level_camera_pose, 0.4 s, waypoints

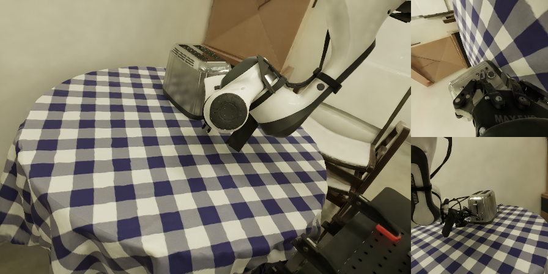R 118 369 697, 9 48 87, -42 81 -40, 48. Camera 426, 12 56 82, 98 -22 0
R529592424509548587458581460048

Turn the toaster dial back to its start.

R529594429509548587458581460048
